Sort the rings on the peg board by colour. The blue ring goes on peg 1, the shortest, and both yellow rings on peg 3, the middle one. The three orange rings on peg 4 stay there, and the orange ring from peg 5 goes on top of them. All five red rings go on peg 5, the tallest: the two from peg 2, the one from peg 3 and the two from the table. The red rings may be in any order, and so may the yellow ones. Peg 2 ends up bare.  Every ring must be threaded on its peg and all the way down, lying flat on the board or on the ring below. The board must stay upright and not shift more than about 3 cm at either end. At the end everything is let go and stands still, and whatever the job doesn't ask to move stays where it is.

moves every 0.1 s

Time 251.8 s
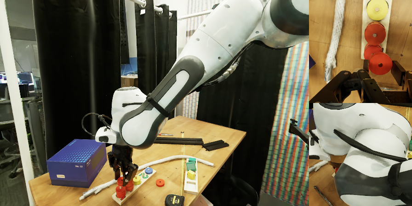C515 R472608366490599503578510439036e574482330

R496510504
R495510504
R495510504
R495508504
R495506504
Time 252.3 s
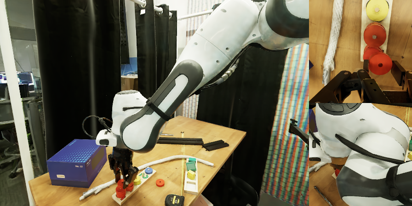C515 R472611366490599503578510438036e573483330

R495504504
R495503504
R496503503
R497503502
R497504502
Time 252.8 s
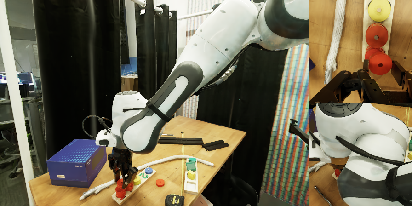C515 R471611367489599505578512438036e572483330

R498504501
R498503501
R498503501
R498503501
R497504501
R495504502
R494504502
R493504502
R493504502
